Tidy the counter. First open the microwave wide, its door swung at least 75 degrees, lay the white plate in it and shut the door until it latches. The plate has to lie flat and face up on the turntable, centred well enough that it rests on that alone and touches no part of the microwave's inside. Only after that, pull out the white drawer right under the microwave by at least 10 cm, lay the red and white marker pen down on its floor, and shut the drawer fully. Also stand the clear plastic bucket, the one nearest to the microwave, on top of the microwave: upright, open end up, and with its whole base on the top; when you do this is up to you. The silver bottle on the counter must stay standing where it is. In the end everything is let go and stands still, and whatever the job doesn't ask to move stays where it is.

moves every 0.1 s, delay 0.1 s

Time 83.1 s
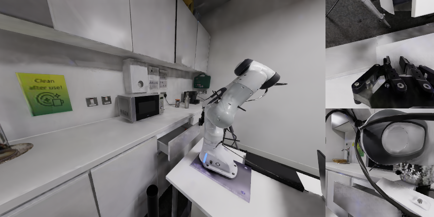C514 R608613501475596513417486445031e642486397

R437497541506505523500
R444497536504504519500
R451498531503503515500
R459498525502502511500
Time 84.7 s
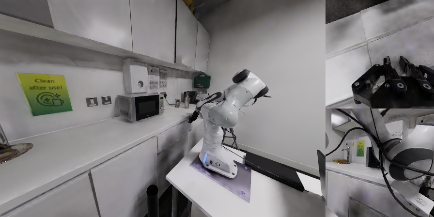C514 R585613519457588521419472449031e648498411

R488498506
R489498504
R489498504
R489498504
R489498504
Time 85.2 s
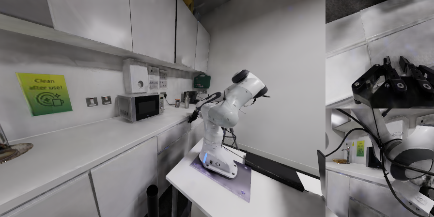C514 R585613519457588521419472449031e648498412

R489498504
R489498504
R495493498500499502540
R502488493501499502540
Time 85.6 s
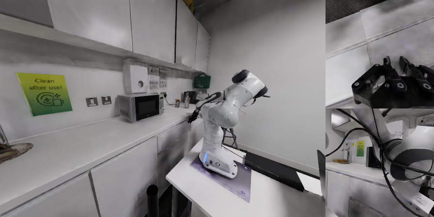C514 R585613519456588521419472449033e648498411

R513478482501499502540
R523470471501499502540
R528469463500498501538
R529473459499497501529
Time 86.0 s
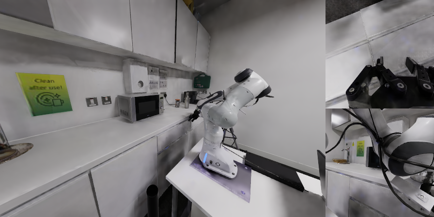C514 R590606517456587523418471451068e649496404

R520481463499497500520
R511487470499496500512
R501493478499496501500
R496497483499495501500
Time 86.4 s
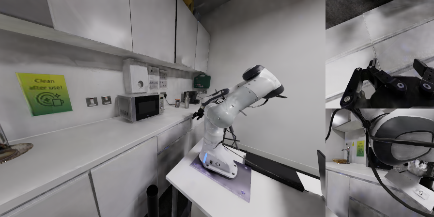C514 R597601511456586524417471452088e650495393

R494499486499495501500
R494499487498496500500
R495499487498496500500
R496499487498496500500
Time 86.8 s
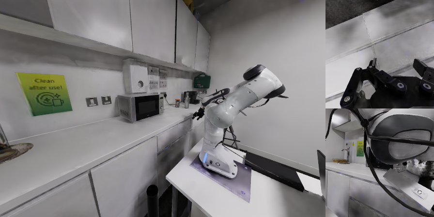C514 R596601510455586523418471451088e650495392

R498499489499497500500
R500500492
R501500495
R501501497
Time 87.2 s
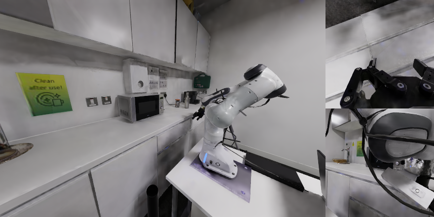C514 R596601507454586522419470449088e650494391

hold
hold
hold
hold
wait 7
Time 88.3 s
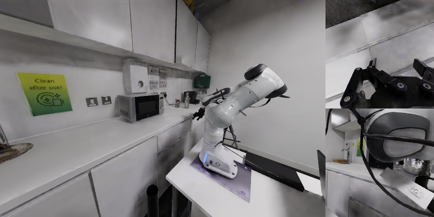C514 R596601507455587521419470449088e650494390

hold
hold
hold
hold
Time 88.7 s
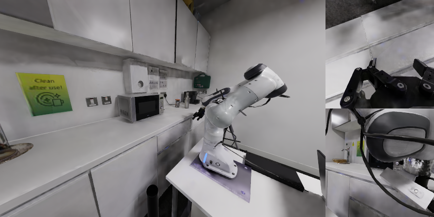C514 R596601507455587521419471449088e650494390

done
